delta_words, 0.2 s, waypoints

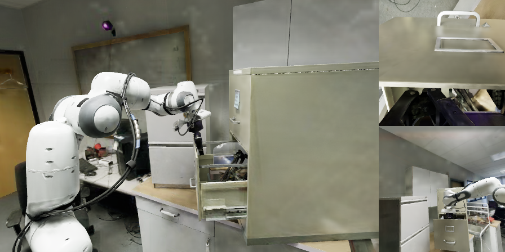R 40 365 934, 18 98 -2, -2 2 100, 62. Camera 752, -1 24 97, 100 5 0

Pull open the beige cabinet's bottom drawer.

R left 41 down 2 near 4 tipaway 1 open 1
